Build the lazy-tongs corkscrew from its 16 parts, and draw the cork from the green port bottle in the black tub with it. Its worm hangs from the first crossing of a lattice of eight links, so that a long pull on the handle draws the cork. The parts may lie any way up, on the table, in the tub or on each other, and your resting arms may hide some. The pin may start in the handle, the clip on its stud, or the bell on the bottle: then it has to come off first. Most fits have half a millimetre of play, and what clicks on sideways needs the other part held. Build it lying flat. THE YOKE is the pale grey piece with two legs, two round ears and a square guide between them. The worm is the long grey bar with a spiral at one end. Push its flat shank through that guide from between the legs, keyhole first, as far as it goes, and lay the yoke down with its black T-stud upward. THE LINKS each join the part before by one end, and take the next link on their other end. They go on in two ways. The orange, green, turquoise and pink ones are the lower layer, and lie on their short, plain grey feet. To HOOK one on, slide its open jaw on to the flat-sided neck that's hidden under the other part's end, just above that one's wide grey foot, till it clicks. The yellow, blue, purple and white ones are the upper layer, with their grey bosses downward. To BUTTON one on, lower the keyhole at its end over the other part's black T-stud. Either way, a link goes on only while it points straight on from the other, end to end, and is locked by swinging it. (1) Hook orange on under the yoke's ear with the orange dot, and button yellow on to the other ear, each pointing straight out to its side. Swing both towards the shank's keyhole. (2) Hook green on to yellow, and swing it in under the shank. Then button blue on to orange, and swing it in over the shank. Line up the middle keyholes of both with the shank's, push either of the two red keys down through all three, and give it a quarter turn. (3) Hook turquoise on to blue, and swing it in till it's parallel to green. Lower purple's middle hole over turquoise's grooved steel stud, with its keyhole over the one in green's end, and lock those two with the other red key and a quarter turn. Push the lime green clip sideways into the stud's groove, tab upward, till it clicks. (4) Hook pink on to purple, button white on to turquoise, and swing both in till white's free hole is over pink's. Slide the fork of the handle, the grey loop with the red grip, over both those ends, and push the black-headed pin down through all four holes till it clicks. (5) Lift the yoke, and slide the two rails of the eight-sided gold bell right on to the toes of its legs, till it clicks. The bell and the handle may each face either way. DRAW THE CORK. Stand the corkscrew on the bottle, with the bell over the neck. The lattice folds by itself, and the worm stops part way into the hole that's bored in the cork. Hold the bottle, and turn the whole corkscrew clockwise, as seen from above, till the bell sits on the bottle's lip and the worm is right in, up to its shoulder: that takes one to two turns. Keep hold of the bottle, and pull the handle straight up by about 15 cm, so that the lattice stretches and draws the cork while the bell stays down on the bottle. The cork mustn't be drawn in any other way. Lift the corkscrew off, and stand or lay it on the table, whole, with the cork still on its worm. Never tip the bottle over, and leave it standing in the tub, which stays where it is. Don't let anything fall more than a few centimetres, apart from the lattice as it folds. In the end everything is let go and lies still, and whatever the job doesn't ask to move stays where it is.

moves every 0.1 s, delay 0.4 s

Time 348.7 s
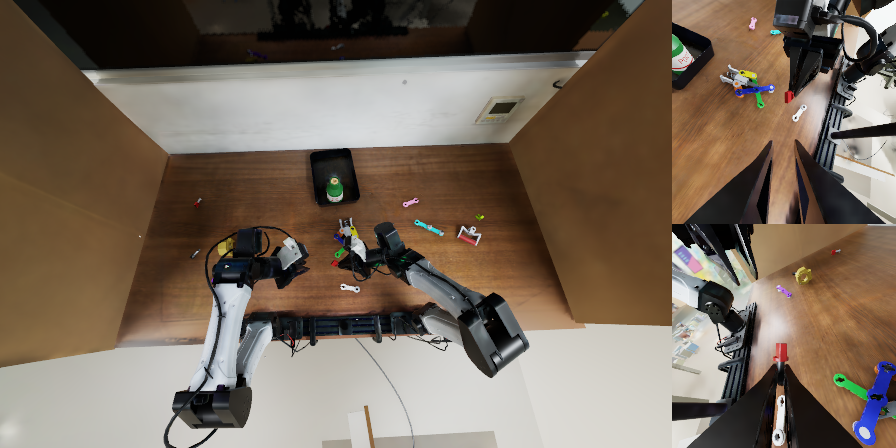C569 R498694288410543493509534593008 L474679286570570517544477413022

R483490500510488508493
R483490501509489508493
R484491501509490507493
R487492502506492505493
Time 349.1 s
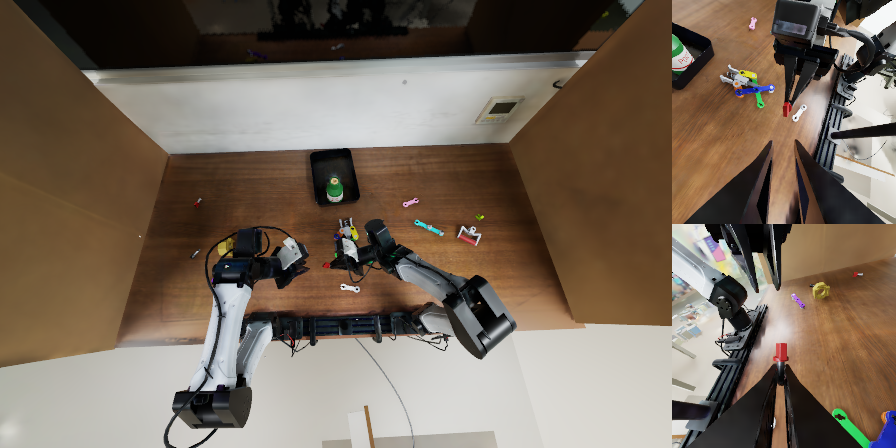C569 R491692288408536484491522597008 L474679286570570517544477413022

R487492502506493505493
R486492502507492506493
R487493501506493506493
R489494502505494505493
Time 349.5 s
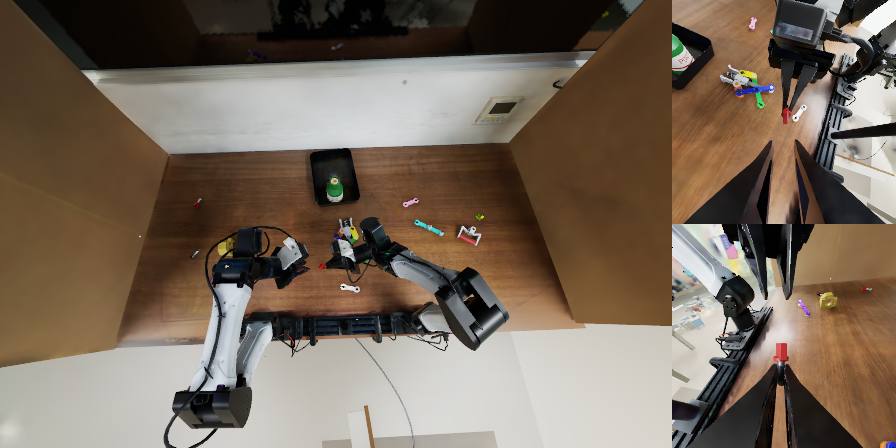C569 R488692287408532478482514597008 L474679286570570517544477413022

R491494502503496503493
R492495502502497502493
R493494503502497502493
R493495503502497502493
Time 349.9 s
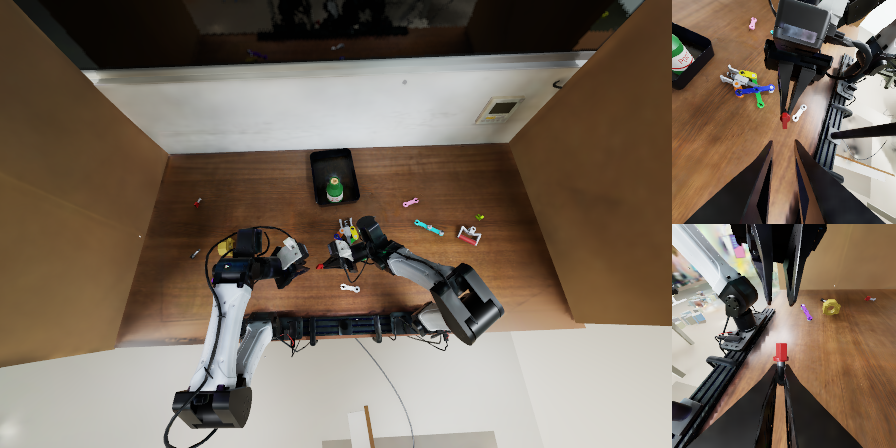C569 R486691287408530475477508597008 L474679286570570517544477413022

R495496502
R497499500
hold
hold
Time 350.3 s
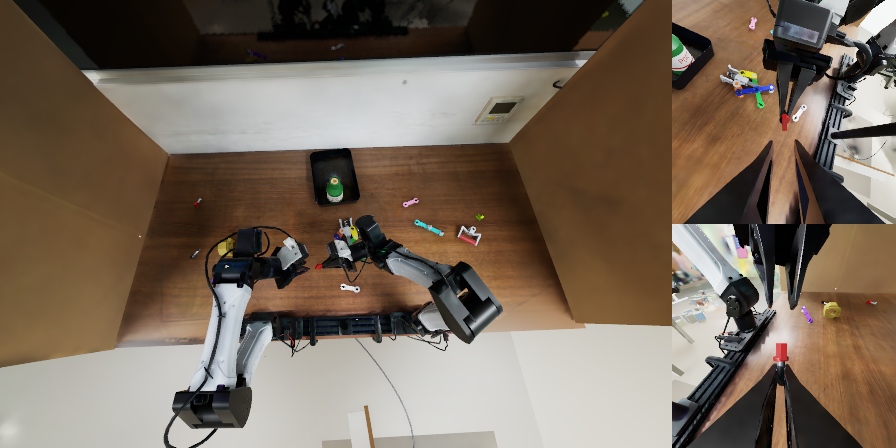C569 R485690288408529474475506597008 L474679286570570517544477413022

hold
hold
L505504502499499503500
L509507504498499506500
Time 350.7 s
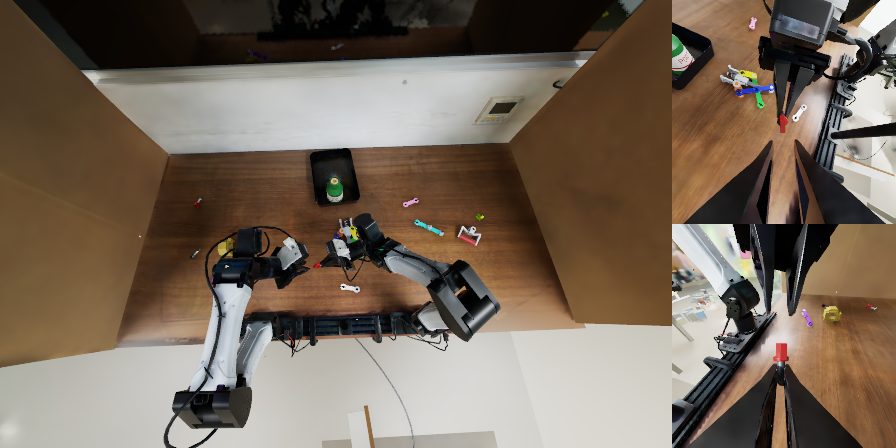C569 R484689288408528473473505596008 L474679286570570517544477413022

L510512503497498505500
L507515502496496504500
L505515501495496503500
L504512501496496503500
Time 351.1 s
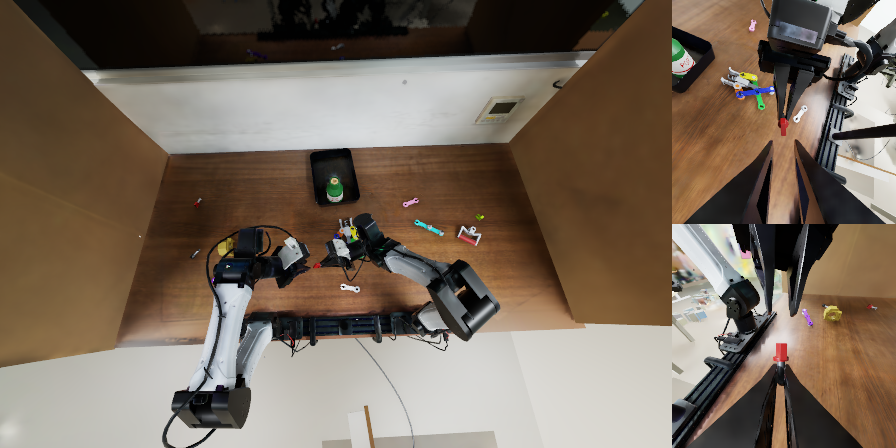C569 R484689288408528472473505596008 L475679286570570517543479412022

L503510502497497503500
L503511501497497502500
L503511502498497502500
L502510501497498502500
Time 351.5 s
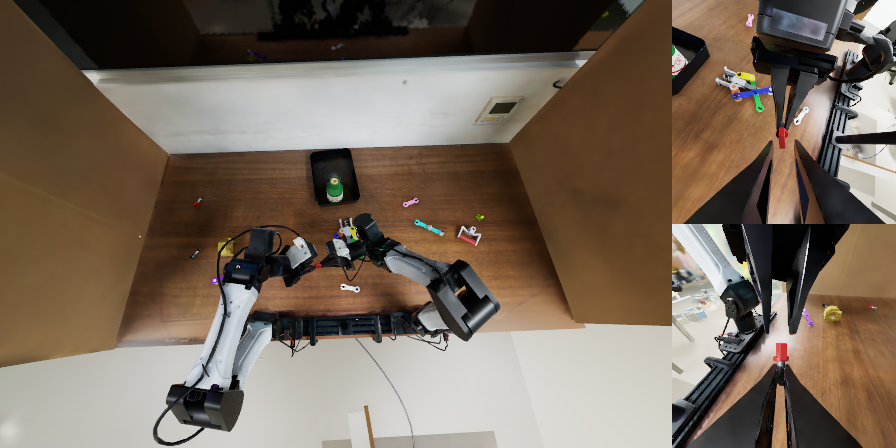C569 R484689288408528472473505596008 L479682287568571516543479412022

L502509501497498502500
L501507501498498502500
L499507500498498503500
L498505501498498503500
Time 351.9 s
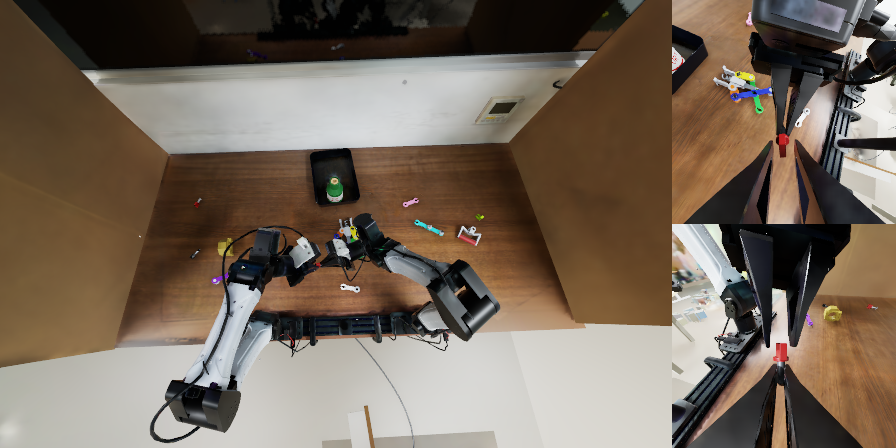C569 R484689288408528472473505596008 L481684288568571517544479413022

L498504501498499502500
L498504501
L498504501
L498503501
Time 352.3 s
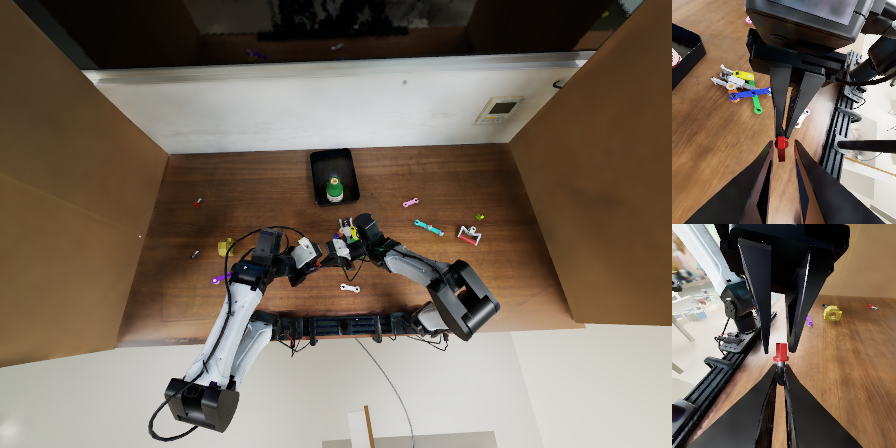C569 R484689288408528472473505596008 L482685288568572516544478413022

L499502501
hold
hold
hold
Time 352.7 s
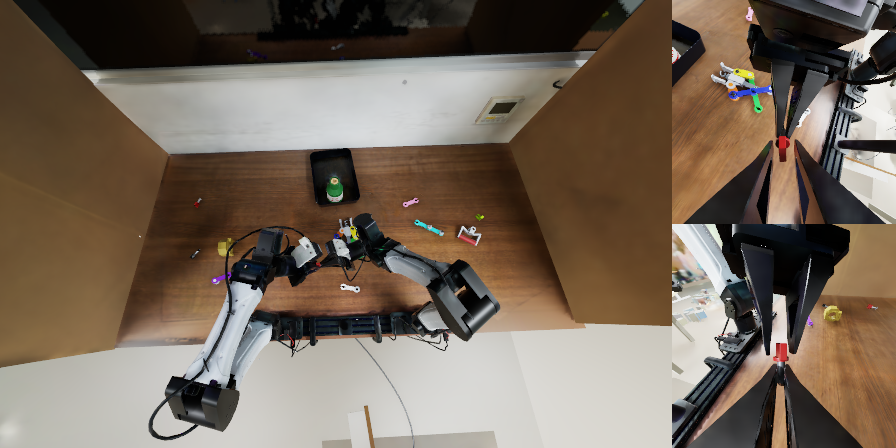C569 R484689288408528472473505596008 L481685288567572516545477413022

hold
L500499500500500500478
L500499500500500500478
L500499500500500500493
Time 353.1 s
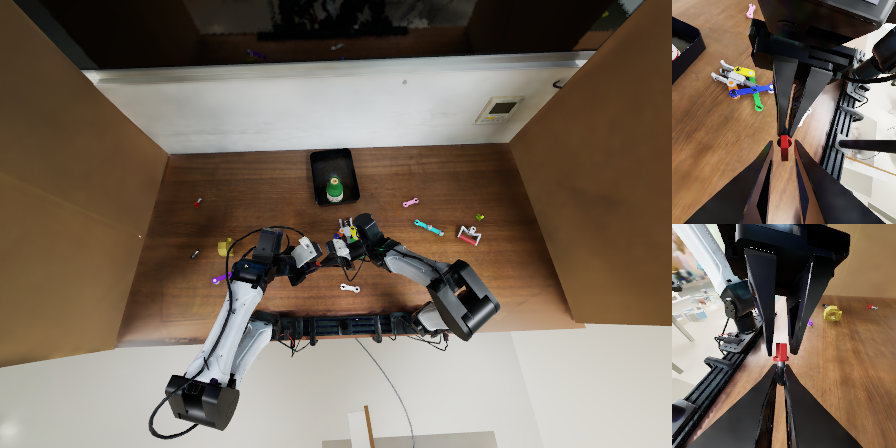C569 R484689288408528472473505596008 L481686288566573516545478414022

L500499500501500500494
L500499500501500500494
hold
R500500500500500500514
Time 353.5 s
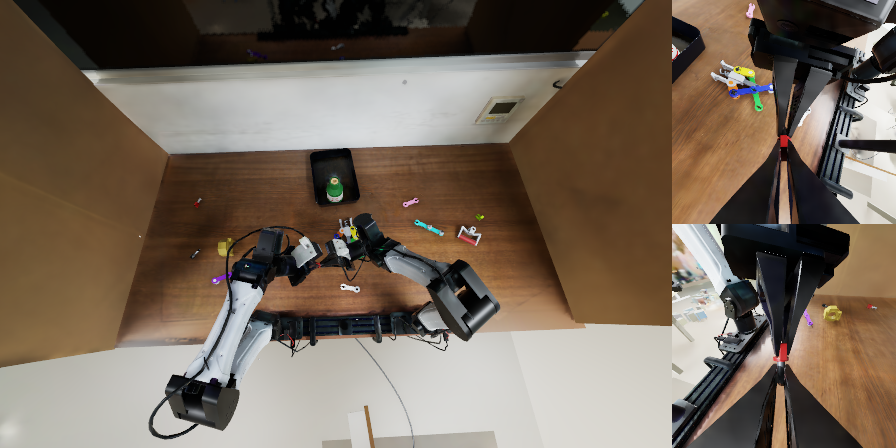C569 R484689288408528473473505596008 L481686288566573516545477414007

R500500500500500500511
R500500500500500500508
hold
hold
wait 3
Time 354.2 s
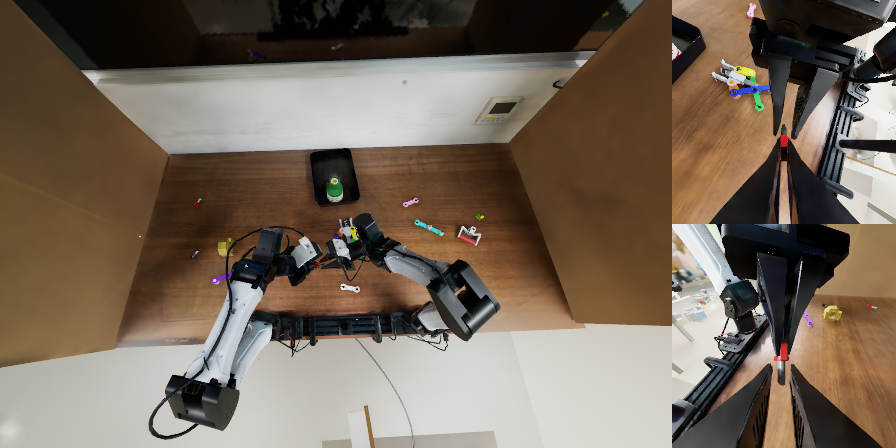C569 R484689288408528473473505596019 L481686288566573516546478414007

R507499502
R513497505500501500500
R522492509
R529486512504501503500
R527484511505503502500
R522485509506505501500
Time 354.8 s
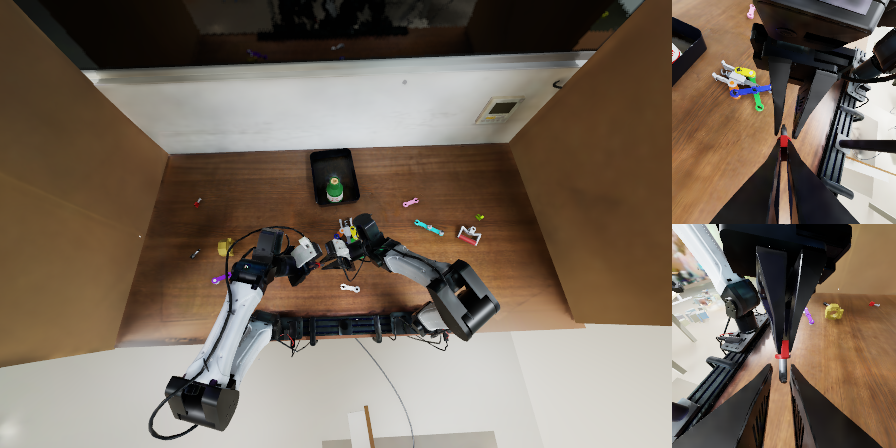C569 R485690287409529472473508596019 L481686288566573516546478414007

R522491508503510496500 L504503504498496502494
R527497509499514492500 L507505507496493504494
R531503509496517488500 L509509513492487507494
R533510508493519486500 L510513518488482510494
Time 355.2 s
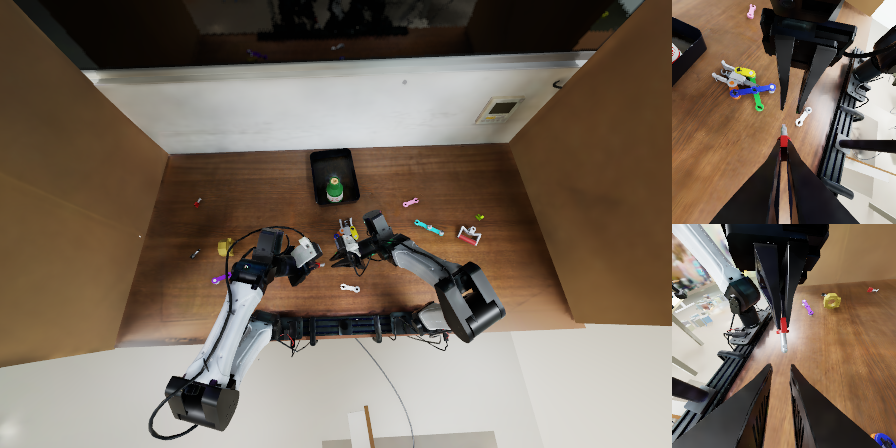C569 R493690290409531473477515596019 L481686288566573516546478414007

R533514507492520485500 L510513523488478512494
R534515507491520484500 L511508528490476512494
R535516507490521483500 L511505530491475512494
R535516507491521483500 L510505531491475513494
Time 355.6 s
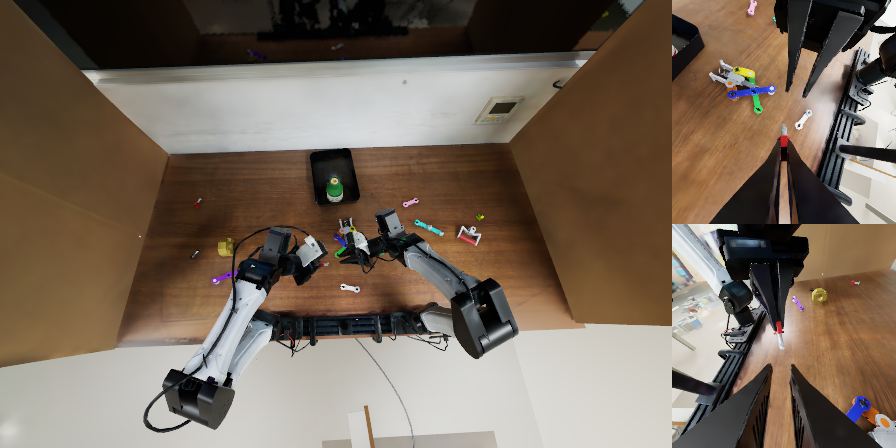C569 R501687292409537483490518598019 L485688289563576516549476416007

R535515508491521483500 L511506531492475513494
R536514508491521483500 L511506530492475513494
R536513509491521484500 L510507528492476513494
R535510511493521484500 L510507528492476513494
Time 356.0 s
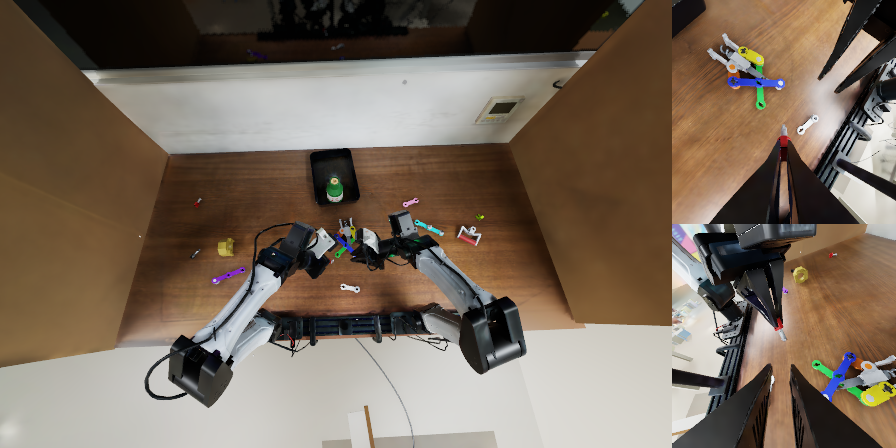C569 R510689294414550496511528595019 L490693293550586514566473430007

R535508512493521484500 L511507528493476513494
R535506513494521483500 L512507528493477513494
R536505514494521483500 L513508528493477513494
R537505513494521483500 L513508528493477512494
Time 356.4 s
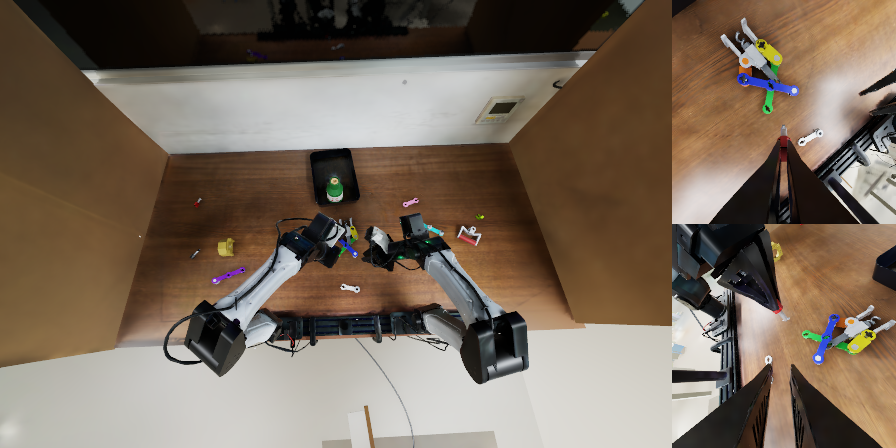C569 R520693295423564504534536587019 L495696300535593512582476448007

R537506513494522483500 L513509528494478512494
R538506512493522483500 L513509527494478512494
R538505511493522483500 L512516525495480512494
R539506511493522483500 L511524523496482511494
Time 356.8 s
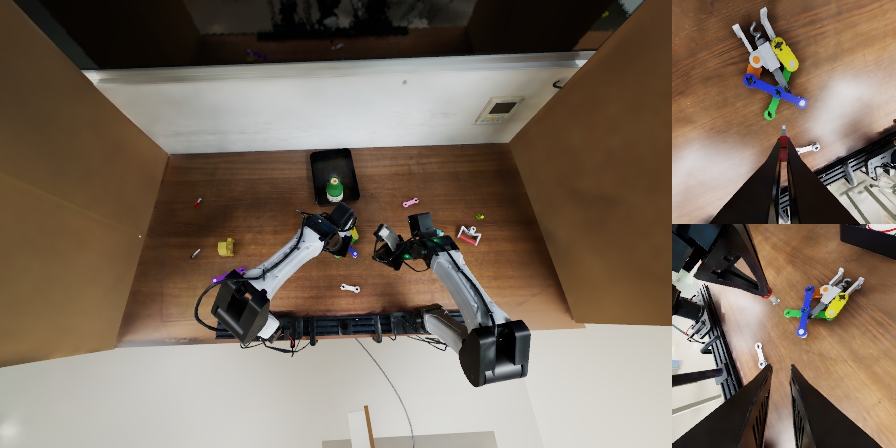C569 R529696297435576510555537575019 L501699306520598506593483467007

R539507511492522482500 L506529517498487508494
R540509510491522482500 L501530512500492506494
R540508510491522482500 L498518509501495504494
R541508509491522482500 L496511505501497504494
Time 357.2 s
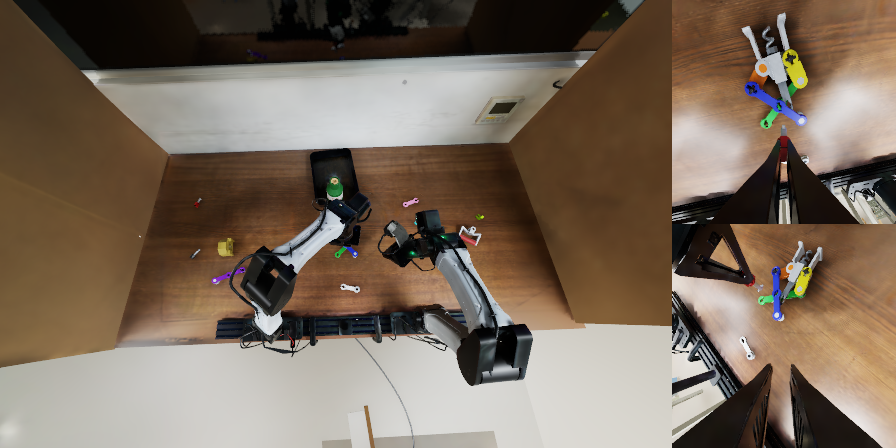C569 R539697299450586513573534559019 L506703312508600500599492487007

R541507508492522482500 L495509503500498504494
R540507508492522482500 L494509503500499504494
R531505506495517486500 L494509503500499504494
R529504505495515487500 L495509503500499504494
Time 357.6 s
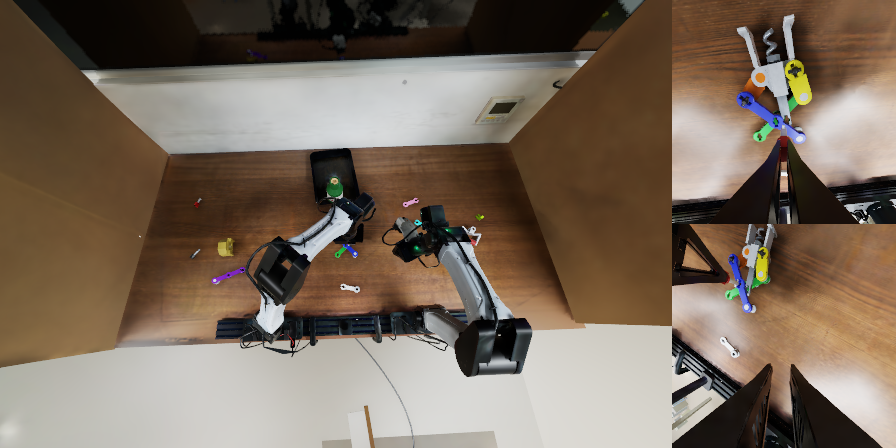C569 R549699301466594511587526541019 L508710314505600498600495495007

R527503503495514488500 L495508503500499504494
R526503504496513489500 L496505502
R524503503496512490500 L498501502
R522502503497511490500
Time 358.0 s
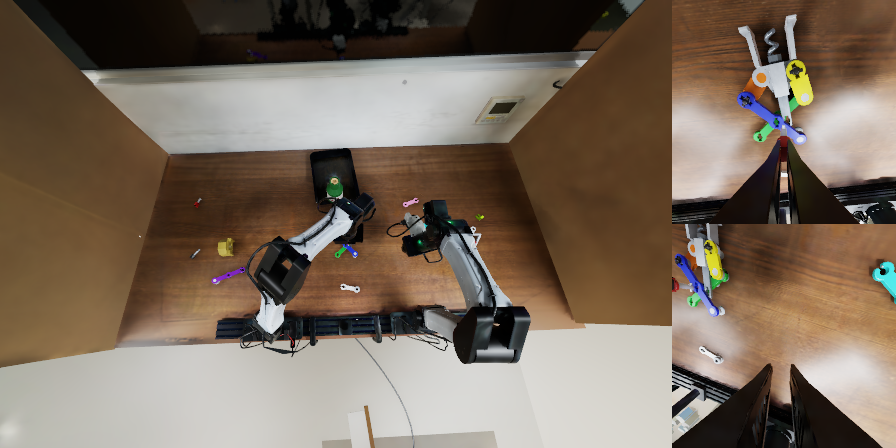C569 R557701304481598508596517524019 L508710315504600498600496496007

R520502503497510491500
R520501502498510491500
R520501502498509492500
R519501501498509492500
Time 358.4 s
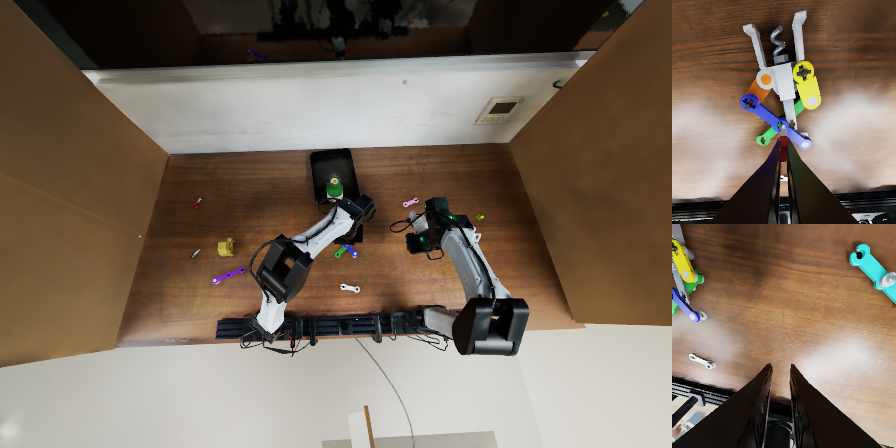C569 R562702305489599504598510514019 L507712315501600498600499496007

R515501501498507494500
R512500500499505495500
R510500501500504496500
R510499500500504496500
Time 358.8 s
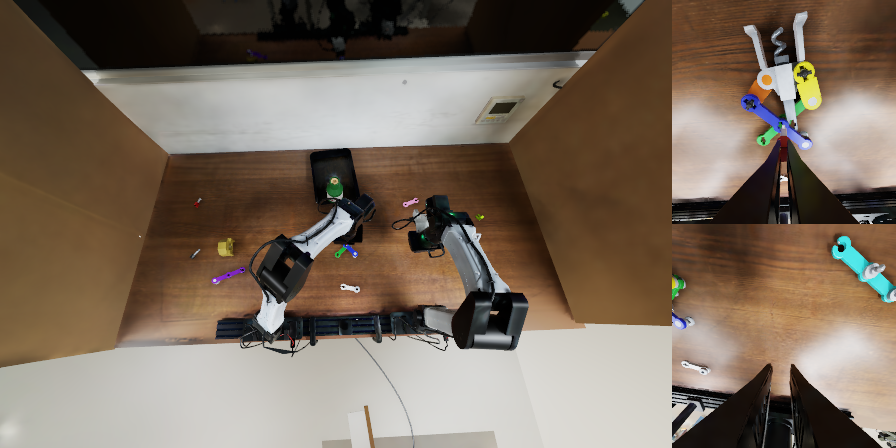C569 R565703305494600502600506507019 L507712315501600498600499496007

R510499500500503496500
R510499500500503496500
R508500500500503497500
R504500500
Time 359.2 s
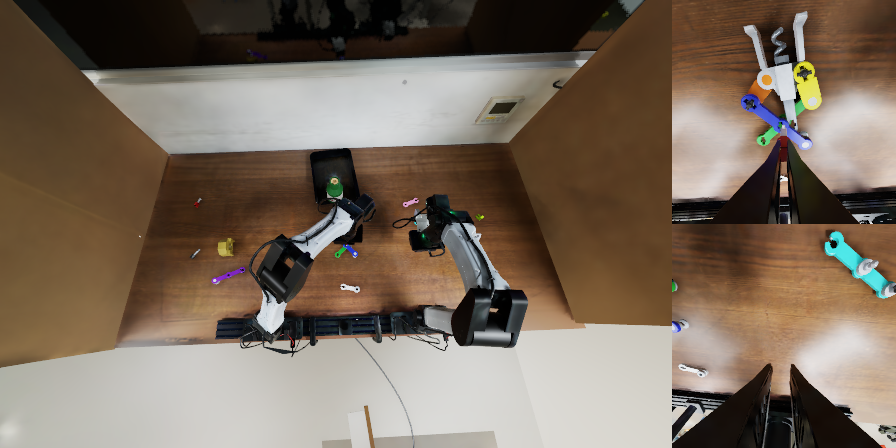C569 R566703305496600501600504505019 L507712315501600498600499496007

R502500500
hold
hold
hold
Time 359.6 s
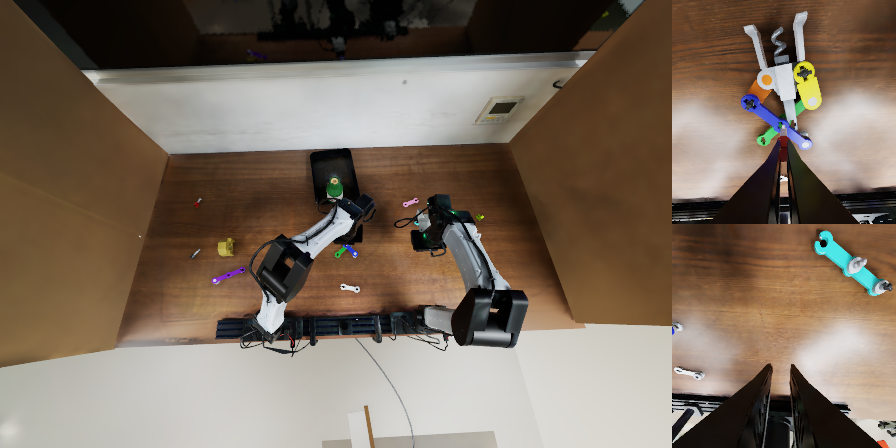C569 R568703305499600501600501503019 L507712315501600498600499496007

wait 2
R494500504499503501500
R489500507497507503500
R482501513494513506500
R475501515493517508500
R470502518492520509500
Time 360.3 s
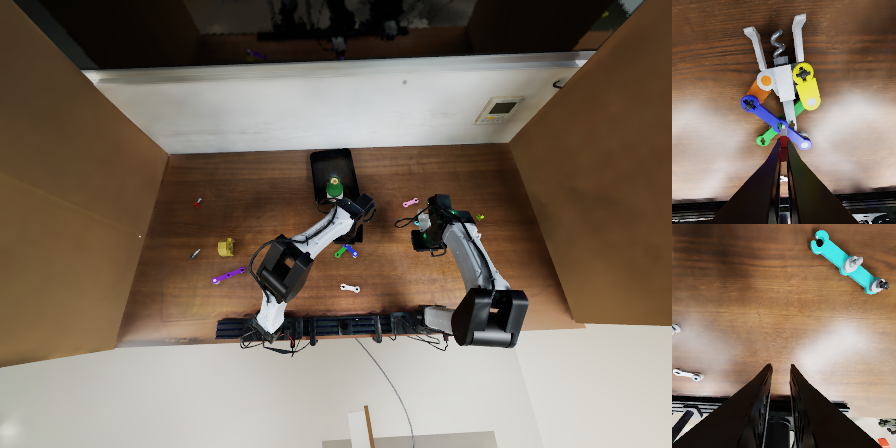C569 R569703305499600500600501501019 L507712315501600499600499496007

R467501517492522510500
R466501518492523511500
R466501517492524511500
R466501517491524512500
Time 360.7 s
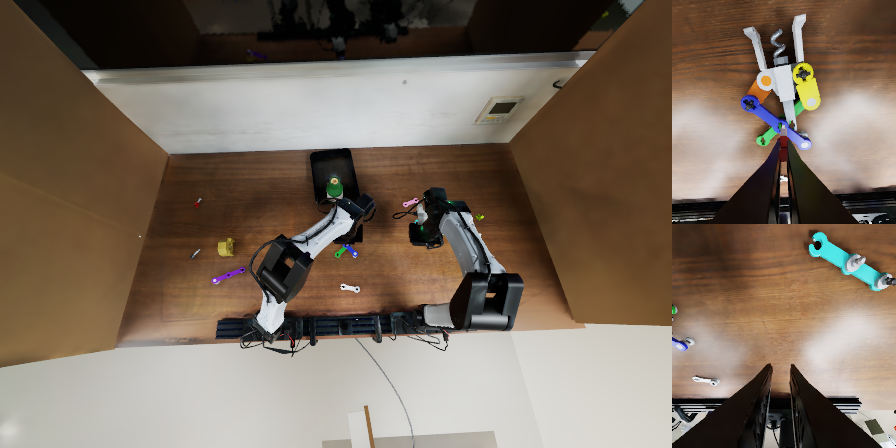C569 R566703310497600494599503488019 L507712315501600499600499496007

R465501516491523512500
R465500516491523512500
R464500516490523512500
R464500516490523512500
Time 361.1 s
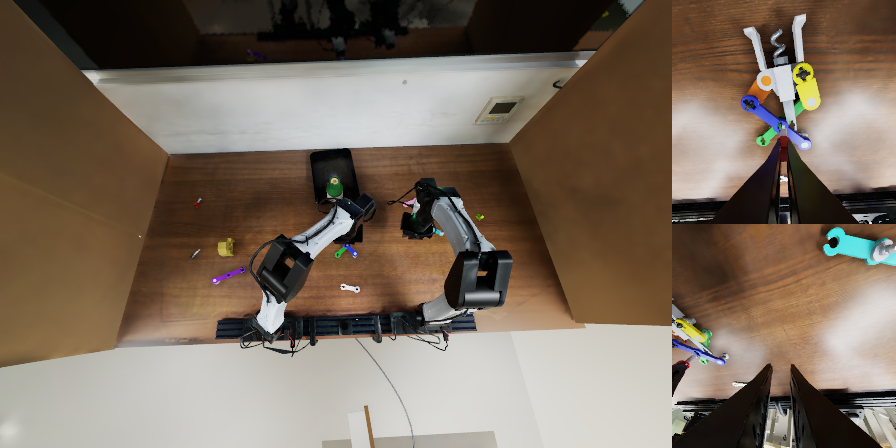C569 R558703316487598488594508466019 L507712315501600499600499496007

R464500516489523512500
R464500514489523512500
R464499515489523512500
R464499515489523512500
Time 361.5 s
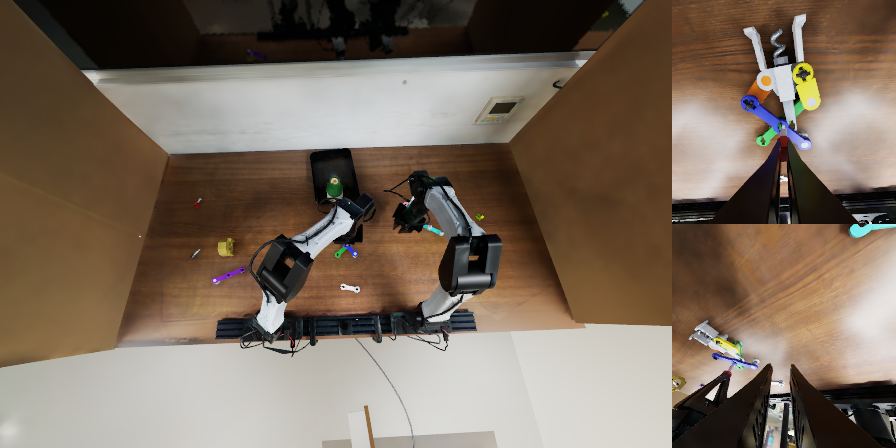C569 R550704323475596484582512444019 L507712315501600499600499496007

R464499516489523512500
R464500516488523512500
R464500517489523512500
R464500518489523512500
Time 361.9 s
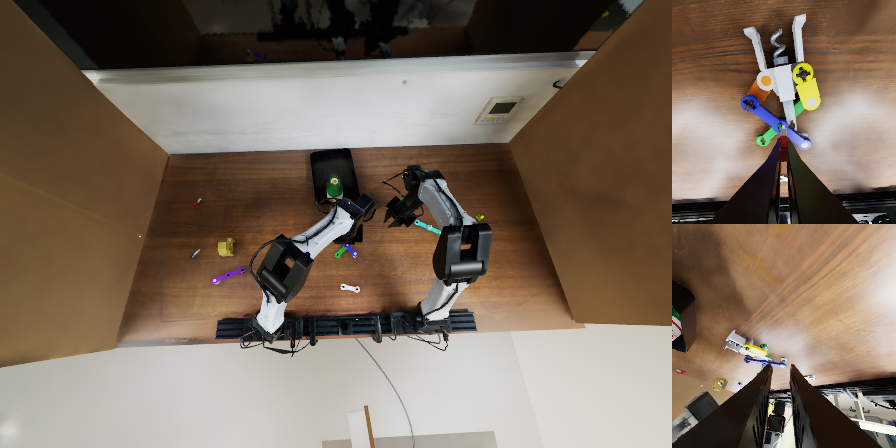C569 R542704329463591483566513426019 L507712315501600499600499496007

R464499517488523512500
R464499517488523512500
R464499517488523512500
R467508510489518511500
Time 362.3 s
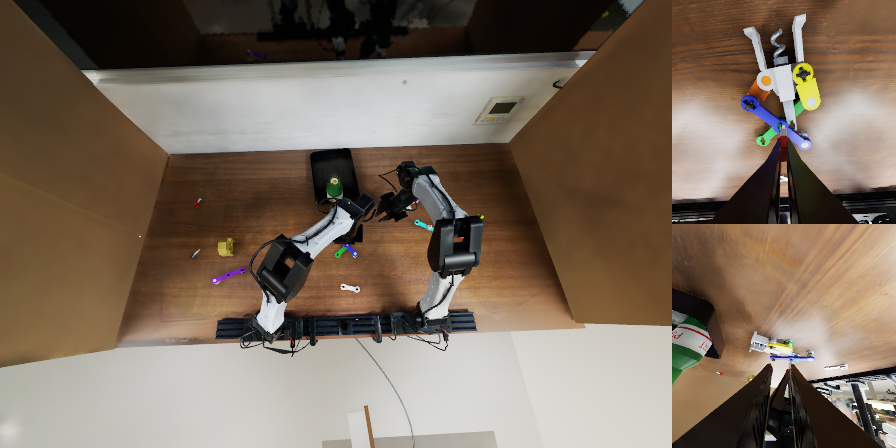C569 R534704335452586485546510412019 L507712315501600499600499496007

R470515504491513509500
R475520498491508507500
R479524490490505505500
R484522488491503504500
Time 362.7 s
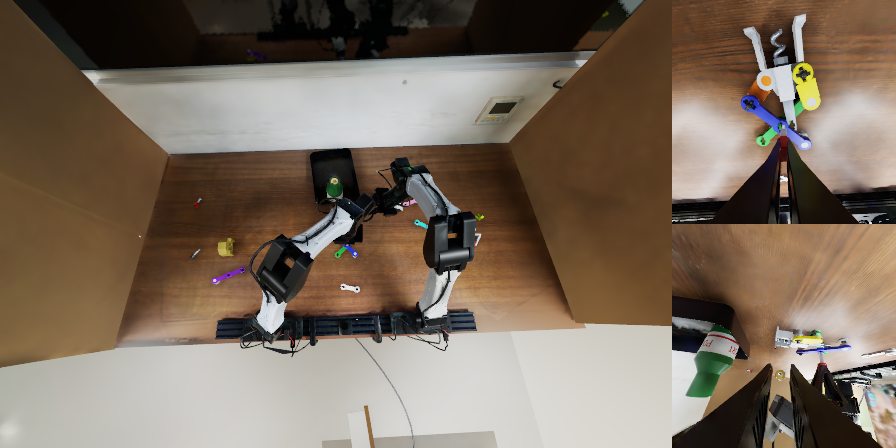C569 R526704342442581492523507403019 L507712315501600499600499496007

R487520487492501503500
R488518487494500503500
R488519487495499503500
R488519486495498502500
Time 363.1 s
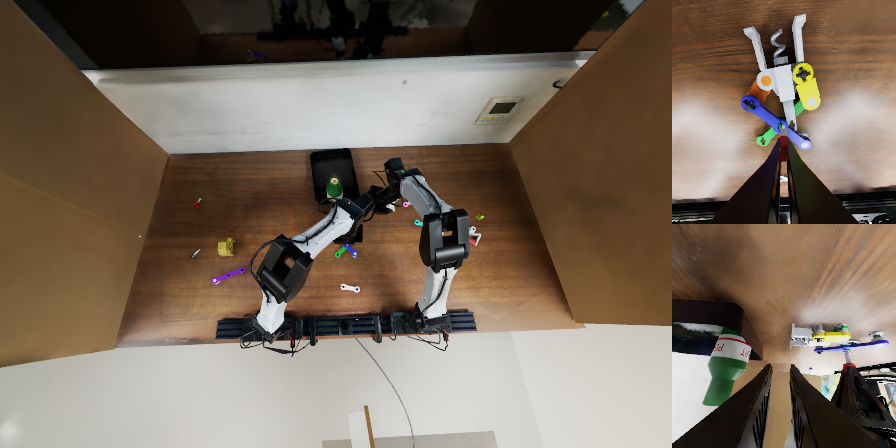C569 R521708346437578496513505401019 L507712315501600499600499496007

R488519486495498502500
R489519487495498502500
R490517487495498502500
R492514487495498502500
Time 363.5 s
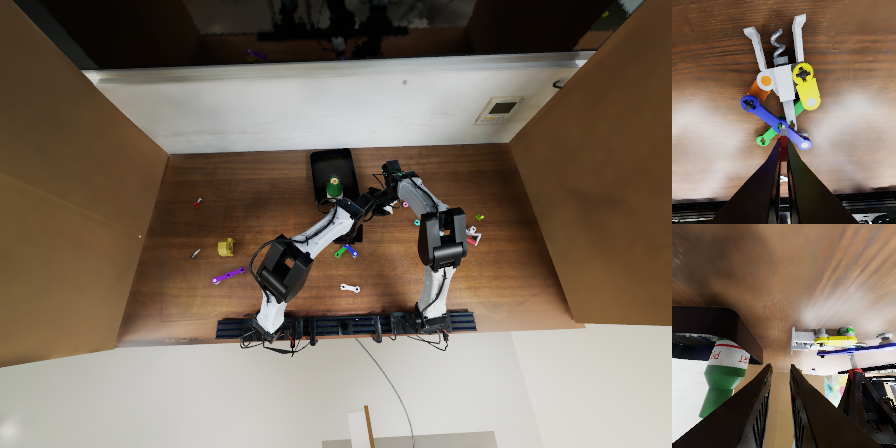C569 R519711346437577496511504401019 L507712315501600499600499496007

R493512487496498502500
R493511487496498502500
R493511487496498502500
R492510487496498502500
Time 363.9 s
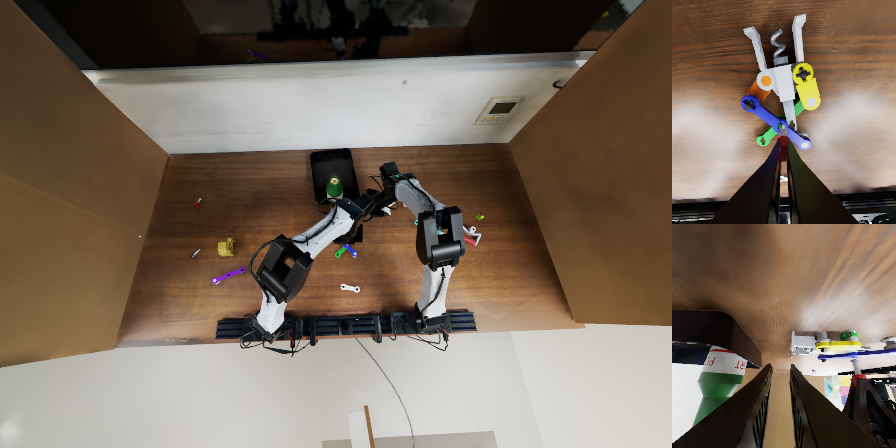C569 R518713346437577495511503401019 L507712315501600499600499496007

R493508490496498502500
R496505494498499502500
R498502497
hold
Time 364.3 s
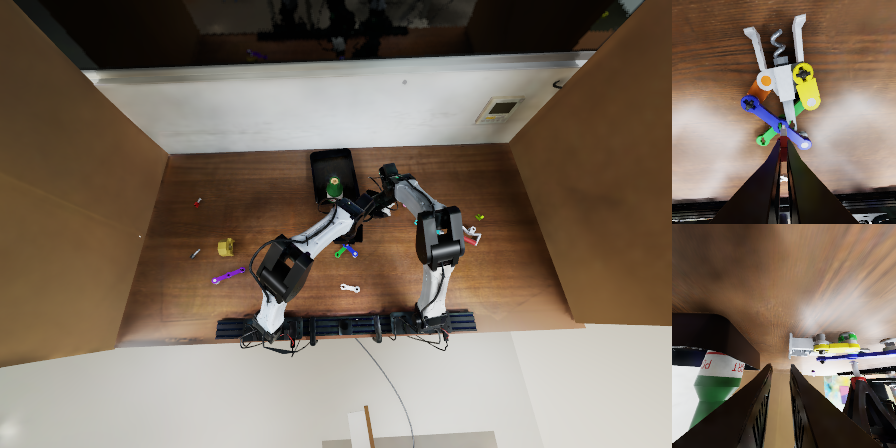C569 R518714345437577494511502401019 L507712315501600499600499496007

hold
hold
hold
hold
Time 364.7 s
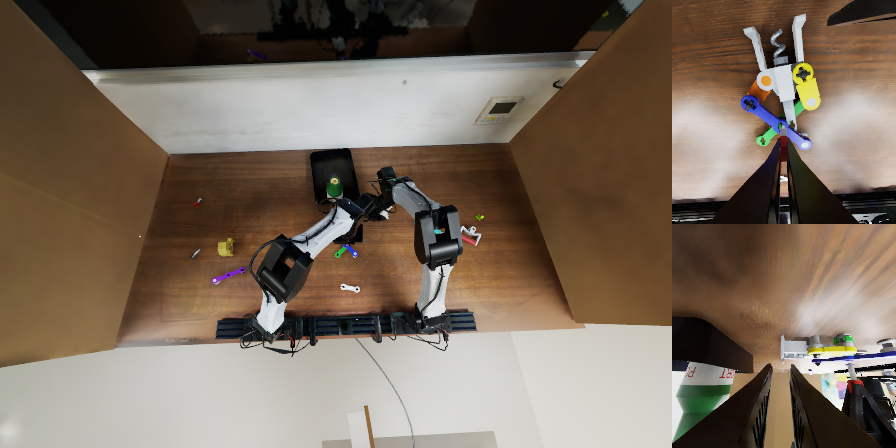C569 R516716343435576491513499401019 L507712315501600499600499496007

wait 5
R498501500
R496503500
R495505499
R494506498
R495508498
R495509498
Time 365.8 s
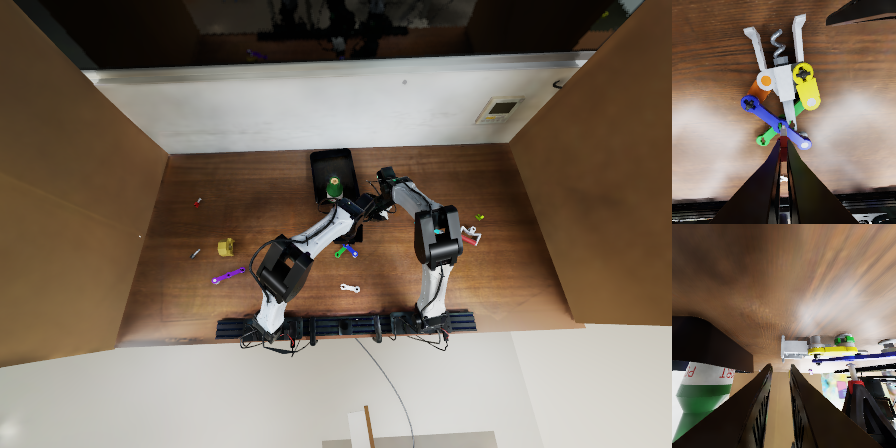C569 R516716343435576492513500401019 L507712315501600499600499496007

R496509498
R497509498
R498509498
R498511498
